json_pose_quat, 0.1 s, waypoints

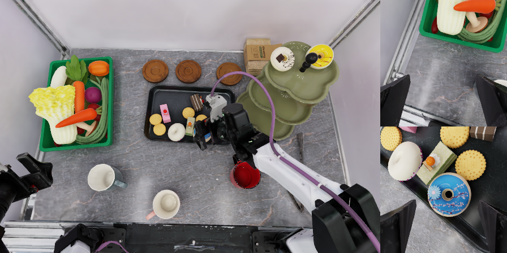R 362 -53 56, 46 55 -69, 56 -79 -25, 91. L 195 420 222, 73 28 -62, 35 -94 0, 92. Camera 150 2 766, 31 0 -95, 2 -100 0
{"right": {"position": [0.362, -0.053, 0.056], "rotation": [0.227, -0.889, -0.236, -0.321], "gripper": 0.091}, "left": {"position": [0.195, 0.420, 0.222], "rotation": [0.080, -0.886, -0.161, -0.428], "gripper": 0.092}}

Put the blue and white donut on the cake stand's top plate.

{"right": {"position": [0.370, -0.044, 0.034], "rotation": [0.227, -0.889, -0.230, -0.325]}, "left": {"position": [0.195, 0.420, 0.223], "rotation": [0.079, -0.887, -0.162, -0.425]}}
